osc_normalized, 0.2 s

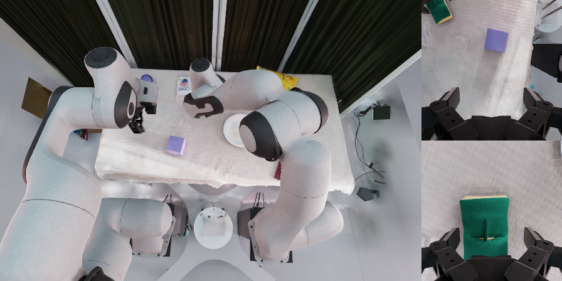R 528 65 33, -1 -1 -100, -88 -47 2, 85. L 332 257 317, 2 -2 -100, -100 -3 -2, 85. Camera -1 10 1060, 33 1 -94, 5 -100 1

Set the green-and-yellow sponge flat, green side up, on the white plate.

[-0.002, -0.001, -0.004, 0.000, 0.000, 0.000, -1.00, 0.000, 0.000, 0.000, 0.000, 0.000, 0.000, -1.00]
